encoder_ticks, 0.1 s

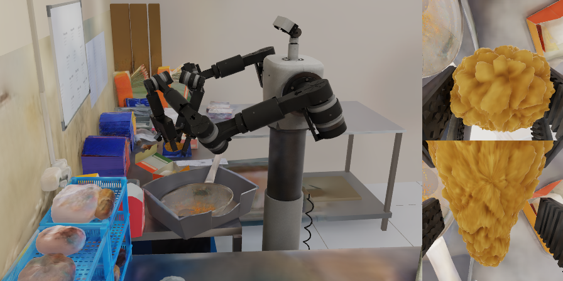R joints -18 93 23 -87 51 99 53, 472 14 233, 33 16 -93, 43 -90 0, 67. L joints -153 -103 149 -63 -67 107 -93, 514 35 243, -28 -13 -95, 43 -90 0, 53. Camera 513 1715 877, -9 -93 -34, -99 10 0
1843,3109,2307,1061,2630,3176,2646,67,305,873,3744,1332,1286,3263,991,53

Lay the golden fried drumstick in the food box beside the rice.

1843,3109,2307,1061,2630,3176,2645,26,304,870,3745,1334,1285,3263,990,39
